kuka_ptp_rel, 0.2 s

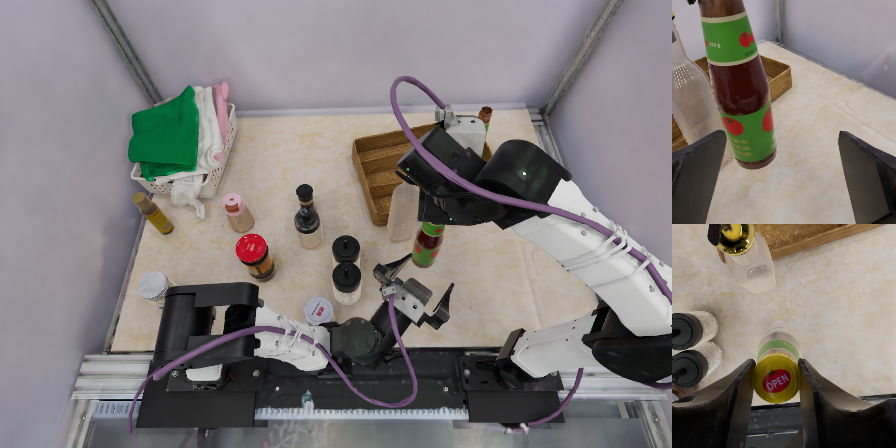R joints 53 82 101 -83 35 49, 231 -135 305, 65 -7 -75, -8 -100 2, 32. L joints -89 103 41 76 -48 12, 146 -123 212, 76 -63 16, -64 -77 -2, 88. Camera -110 22 860, 49 3 -87, 0 -100 -4

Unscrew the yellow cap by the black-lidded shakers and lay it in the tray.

R: PTP_REL {A1 0.22, A2 1.25, A3 1.46, A4 0.49, A5 -1.06, A6 -1.04}
R: GRIP(15.8)
L: PTP_REL {A1 6.95, A2 -4.09, A3 -3.40, A4 -1.82, A5 13.06, A6 -2.88}
L: GRIP(88.3)
